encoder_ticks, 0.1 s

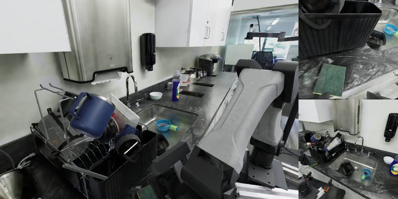R joints 72 125 81 -61 58 96, 222 288 213, 76 -39 -51, -36 -92 17, 72. Camera 97 573 620, 53 -77 -35, -82 -57 -1
2865,3470,2972,1351,2708,3142,72

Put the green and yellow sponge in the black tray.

2893,3567,3135,1224,2704,3332,74
